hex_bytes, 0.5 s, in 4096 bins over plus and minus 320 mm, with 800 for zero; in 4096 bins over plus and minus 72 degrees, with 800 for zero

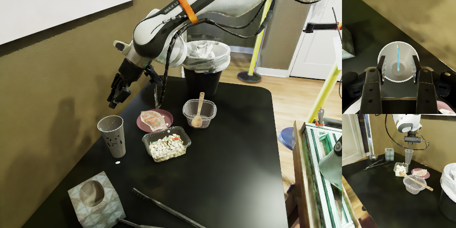R -228 390 590, -59 77 -23, -37 -1 93, 40. Camera 654, -2 61 79, 100 4 0

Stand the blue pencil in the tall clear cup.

8028008018008008008D1
